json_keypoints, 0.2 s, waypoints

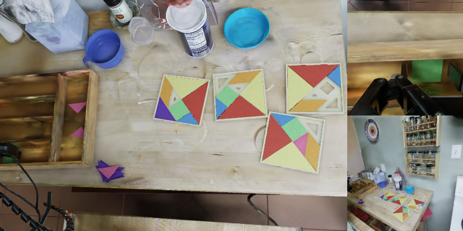R 284 471 21, 0 0 -100, -2 100 0, 60. Camera 144 -205 856, 28 24 -93, 7 -97 -23
{"arm": {"points": [283.3, 471.7, 141.2, 284.5, 431.3, 21.4, 282.7, 511.2, 21.1]}}

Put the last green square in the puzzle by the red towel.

{"arm": {"points": [283.5, 471.8, 140.2, 284.6, 436.3, 20.3, 282.9, 506.4, 20.0]}}
